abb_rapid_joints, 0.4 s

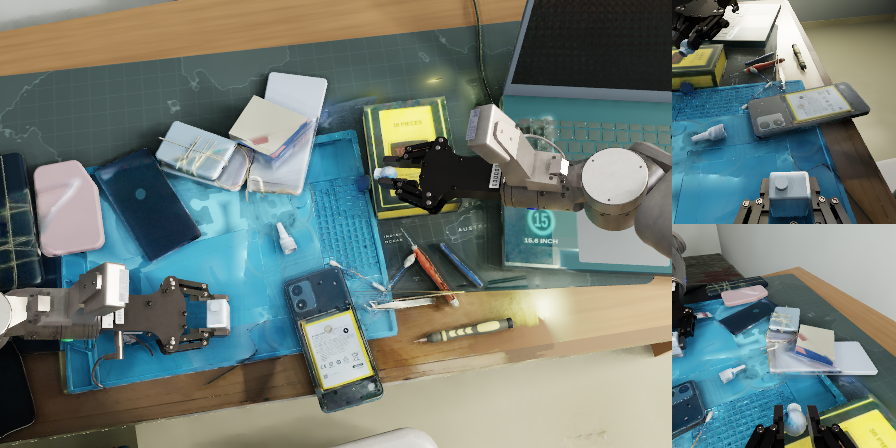R joints 83 66 -122 -85 74 -25 33, 477 -191 82, 43 84 -34, 89 -46 -1, 21. L joints -51 48 82 -78 -47 -17 -59, 368 53 29, -17 -92 -36, -98 18 0, 33. Camera 136 -36 969, 31 -8 -95, -25 -97 0
T_ROB_R: MoveAbsJ [82.6,65.9,-122.2,-85.3,73.5,-24.9,32.7], vmax, fine, tool0;
T_ROB_R: g_MoveTo 20.9;
T_ROB_L: MoveAbsJ [-51.0,48.0,82.2,-77.7,-46.6,-17.4,-59.2], vmax, fine, tool0;
T_ROB_L: g_MoveTo 33.2;

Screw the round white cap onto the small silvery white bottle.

T_ROB_R: MoveAbsJ [82.9,66.2,-122.2,-86.1,73.1,-24.4,32.0], vmax, fine, tool0;
T_ROB_R: g_MoveTo 11.5;
T_ROB_L: MoveAbsJ [-51.3,48.1,82.7,-77.7,-46.8,-17.6,-59.1], vmax, fine, tool0;
T_ROB_L: g_MoveTo 24.2;
